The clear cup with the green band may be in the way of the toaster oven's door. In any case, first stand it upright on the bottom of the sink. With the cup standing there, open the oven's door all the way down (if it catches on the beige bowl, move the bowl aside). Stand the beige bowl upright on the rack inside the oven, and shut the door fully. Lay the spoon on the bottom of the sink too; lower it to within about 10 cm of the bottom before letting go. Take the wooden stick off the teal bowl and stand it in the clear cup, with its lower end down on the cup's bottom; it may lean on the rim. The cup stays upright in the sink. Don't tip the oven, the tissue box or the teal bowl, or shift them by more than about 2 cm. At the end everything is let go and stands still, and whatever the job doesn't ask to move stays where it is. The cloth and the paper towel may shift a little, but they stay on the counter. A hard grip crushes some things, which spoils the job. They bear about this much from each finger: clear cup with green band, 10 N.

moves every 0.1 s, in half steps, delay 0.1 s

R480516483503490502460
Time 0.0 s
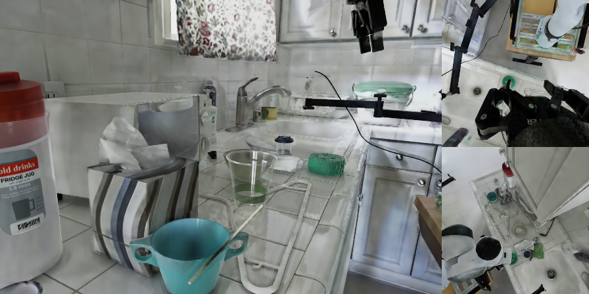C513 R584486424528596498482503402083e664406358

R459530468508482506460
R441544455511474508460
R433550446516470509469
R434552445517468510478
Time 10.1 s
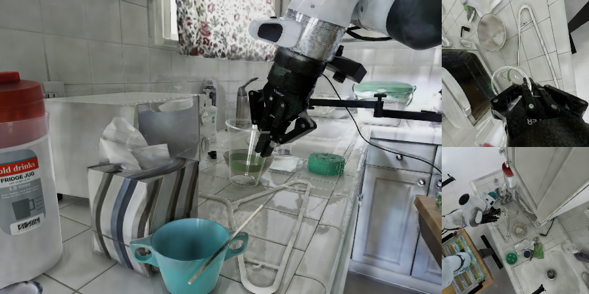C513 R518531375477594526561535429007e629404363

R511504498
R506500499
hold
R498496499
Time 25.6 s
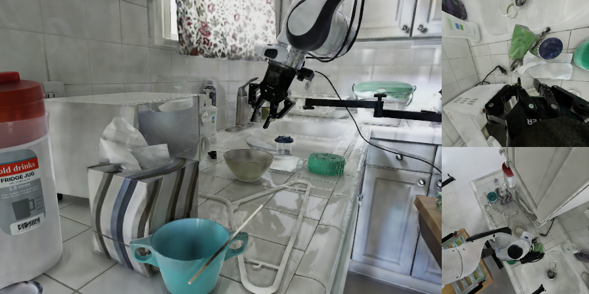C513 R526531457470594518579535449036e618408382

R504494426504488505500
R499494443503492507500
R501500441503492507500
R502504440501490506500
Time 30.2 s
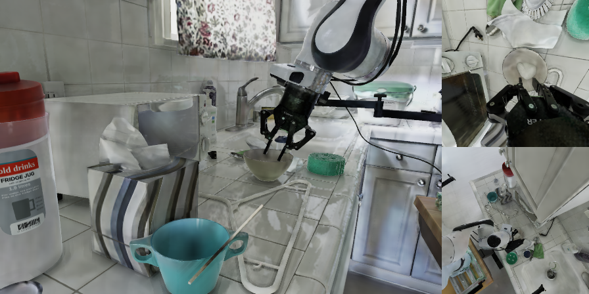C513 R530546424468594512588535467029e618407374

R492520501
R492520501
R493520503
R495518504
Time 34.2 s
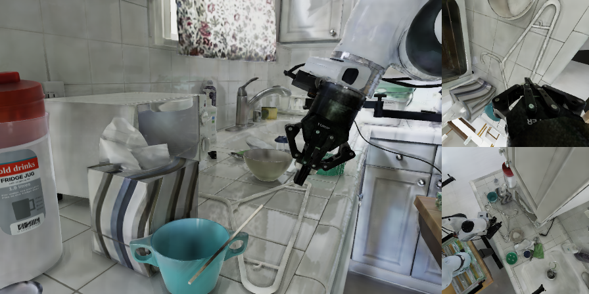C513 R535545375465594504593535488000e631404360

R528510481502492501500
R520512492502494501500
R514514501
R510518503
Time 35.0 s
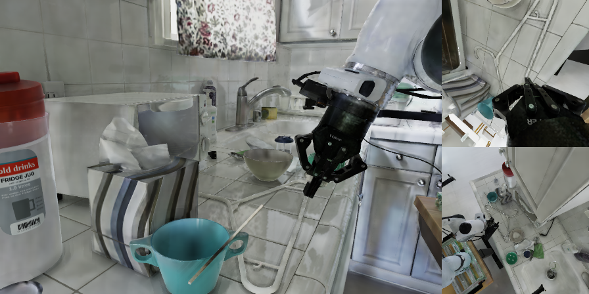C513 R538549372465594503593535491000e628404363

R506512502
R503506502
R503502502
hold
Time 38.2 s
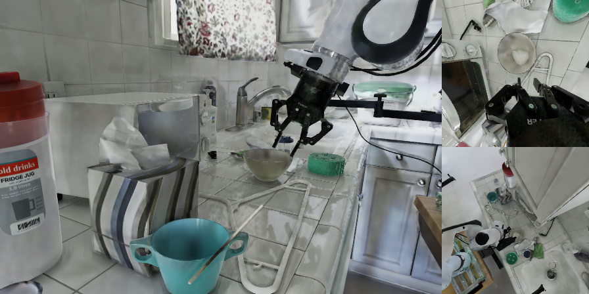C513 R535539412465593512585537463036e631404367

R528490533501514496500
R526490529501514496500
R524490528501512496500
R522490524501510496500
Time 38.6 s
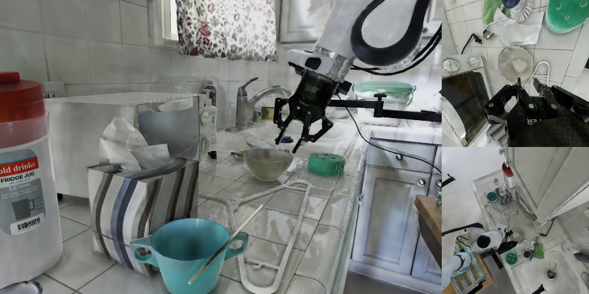C513 R537538418467593516583537457036e632404368

R520490520501510496500
R518492516501508496500
R519492514501508496500
R519492514501508496500
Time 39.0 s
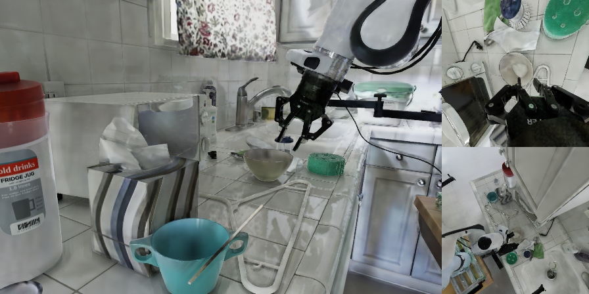C513 R539538422468593517581537454036e632404368

R518494513500508497500
R515494506500506497500
R513494502
R513494499
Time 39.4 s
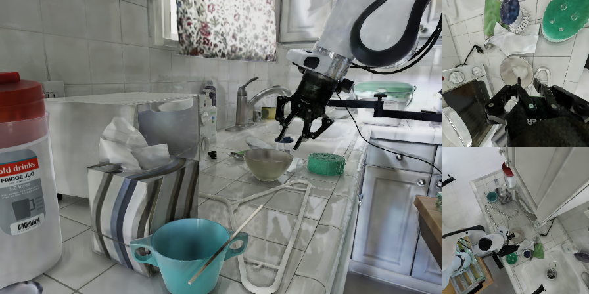C513 R539538423468593518580537453036e632404368

R513494499
R513494499
R513494499
R511494498
R507494497
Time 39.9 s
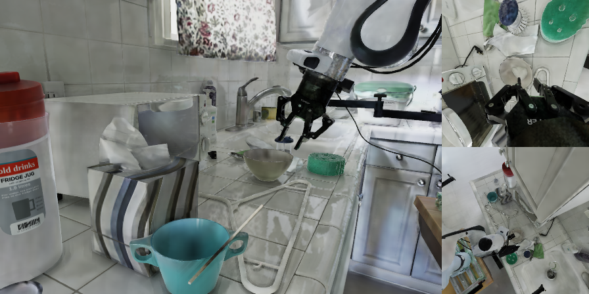C513 R540538424469593518580536452036e632404368

R505496496
R504498495
R504502498
R504504498
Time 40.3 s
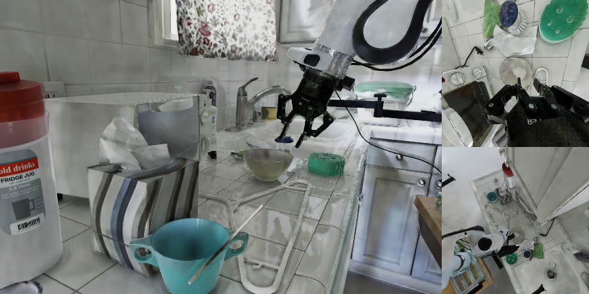C513 R540537424470593518580535452036e633403367

R504504498
hold
hold
hold
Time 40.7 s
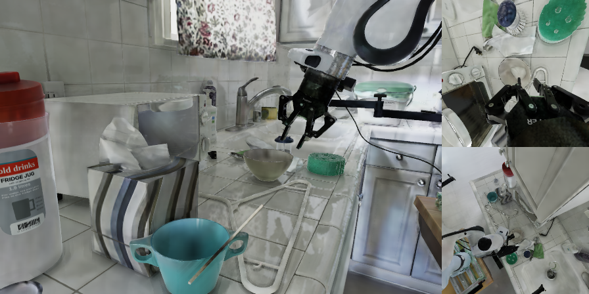C513 R541537423470594518580535451036e633403367

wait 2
R500520500502498501494
R500538500502498501494
R501550498502498501494
R498558499
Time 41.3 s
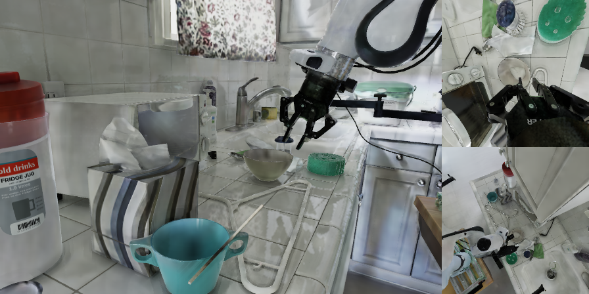C513 R542539423469593519580536452029e632404368

R494548501
R489542502
R489536505
R488534506
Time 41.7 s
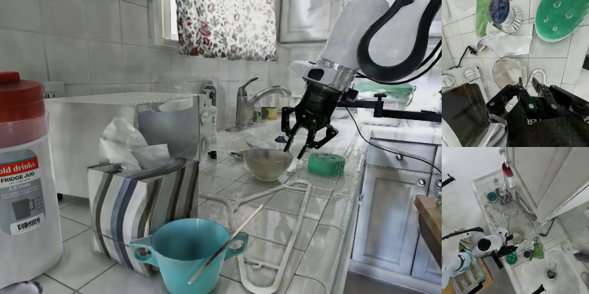C513 R543544422470593519580536452029e628404370

R487534508
R489534509
R487534511
R487532511
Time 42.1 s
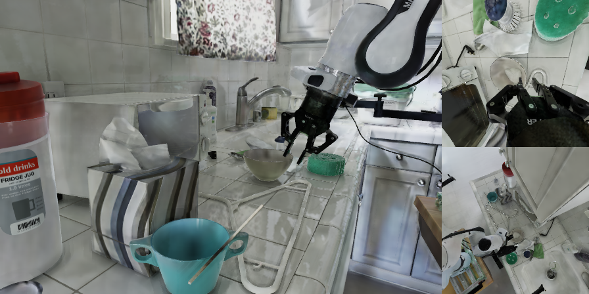C513 R543547422469593518580536452029e625405372

R486526509
R484520508
R485514511
R486512512
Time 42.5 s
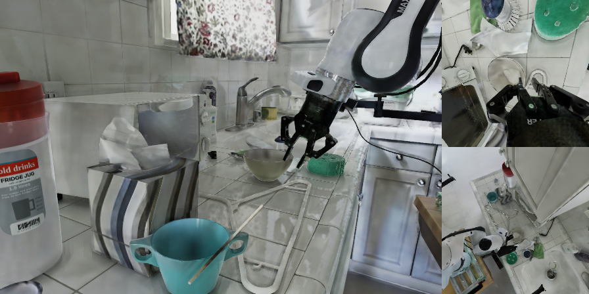C513 R542549422470593518580536452029e623406373

R488512513
R489512512
R490512510
R493510507
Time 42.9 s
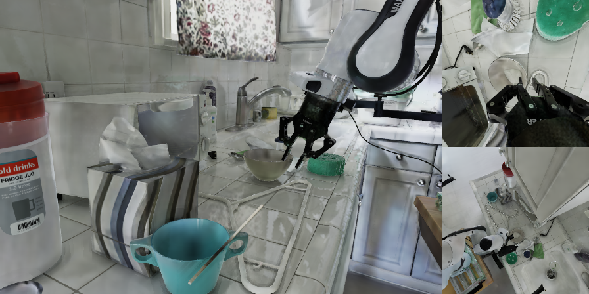C513 R542549423469593518580536452029e622406373

R495506504
hold
hold
R501496498
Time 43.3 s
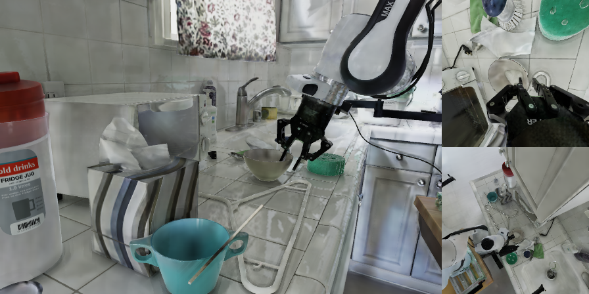C513 R541551423469593518580536452029e619407375

R503496500
R503496500
R503496500
R503496500
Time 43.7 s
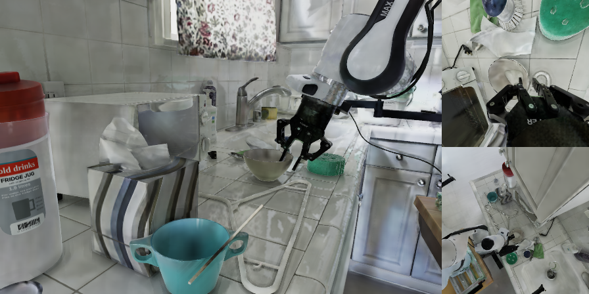C513 R541551423469593518580536452029e619407375

R502496497
R502496497
R501496498
R503496500
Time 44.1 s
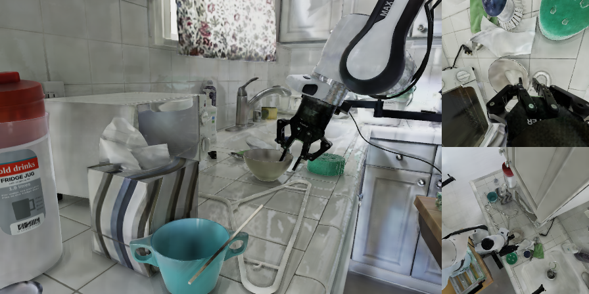C513 R540551423469593518580536452029e619407375

R503496500
R504496498
R504498498
R505500496
R505502496
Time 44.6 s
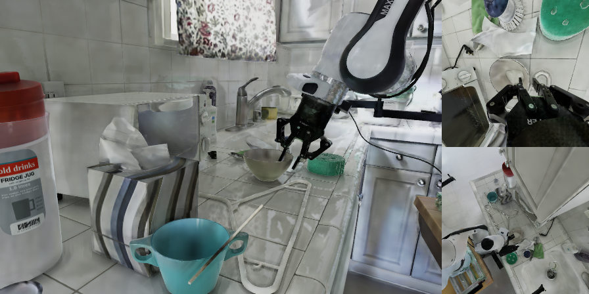C513 R540550423469593519580536453029e620407374

R504502498
hold
hold
hold
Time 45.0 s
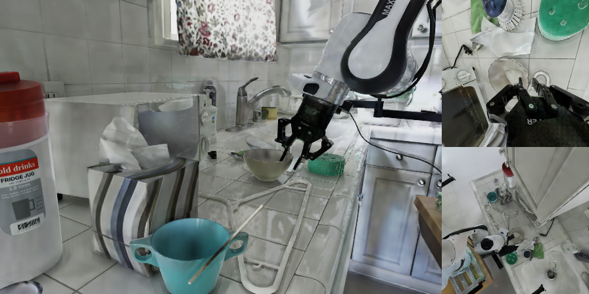C513 R541550423469593518580536453029e620406374

hold
R500500500500500500470
R500500500500500500470
R500498500500500500473
R500498500500500500482
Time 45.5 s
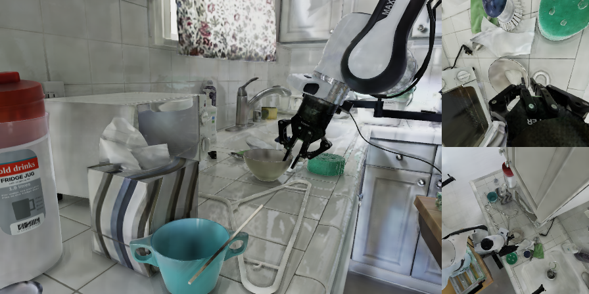C513 R541550423469593518580536452013e620406374

R500498500500500500491
R500498500500500500495
R494468491500502500495
R490440483500502500495
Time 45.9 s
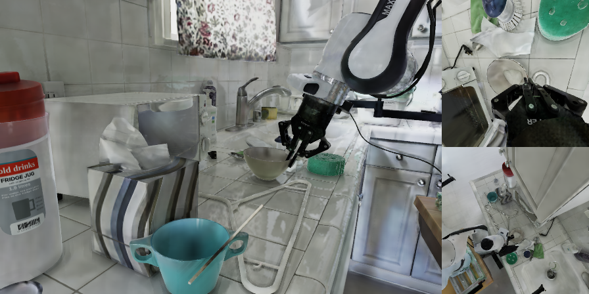C513 R541550423469593518580536453004e621406374

R478434459
R469438441501506498495
R462452423501508498496
R472472436501508498495
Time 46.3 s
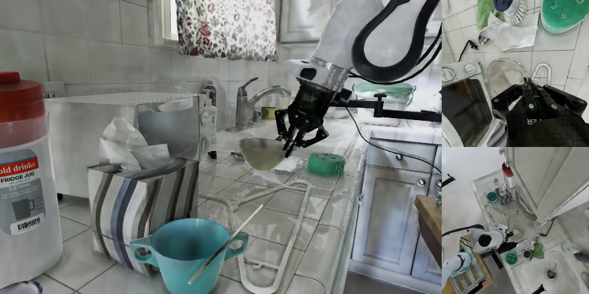C513 R536541416469593518580536452004e627404368

R472480436501508498496e518496476
R472484436500508500496e511498481
R465484425500508500496
R467484437500508500496
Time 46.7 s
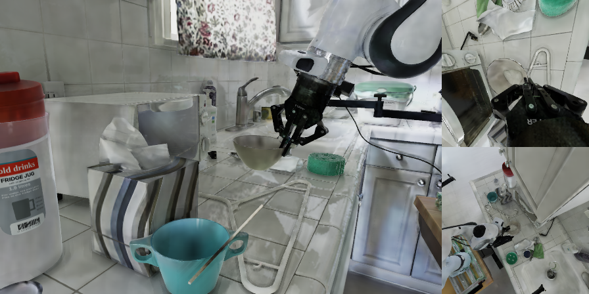C513 R533539407470593519579536450004e629404363

R472488426500508500496
R480490422500508500496
R486494411500510500496
R490494429502508501496
